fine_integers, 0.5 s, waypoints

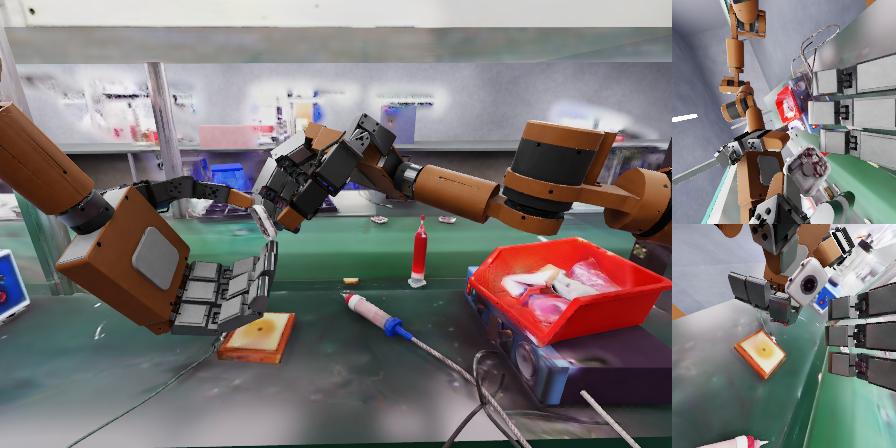R 501 72 214, -52 48 -70, -85 -19 50, 69, tips -131 -46 138, -171 -124 132, -147 -153 130, -123 -178 117. L 477 113 211, 6 -91 41, -37 -40 -84, 45, tips -133 57 131, -148 119 126, -112 135 127, -88 161 116. Base. Camera 72 1 364, 94 0 -35, 0 -100 0
50125,7168,21410,20914,-19881,-12012,6859,-13133,-4563,13766,-17092,-12434,13182,-14679,-15282,12996,-12262,-17845,11679,47654,11349,21141,3687,-15236,23887,4451,-13261,5693,13125,-14782,11906,12577,-11202,13545,12735,-8849,16056,11579,0,0,0

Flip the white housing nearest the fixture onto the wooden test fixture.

50429,7995,21464,21024,-19585,-12066,6752,-13049,-4546,13800,-17051,-12405,13190,-14627,-15241,13008,-12229,-17816,11686,47641,11318,21155,3625,-15249,23879,4325,-13270,5712,13107,-14842,11962,12582,-11201,13544,12736,-8796,16000,11579,0,0,-19
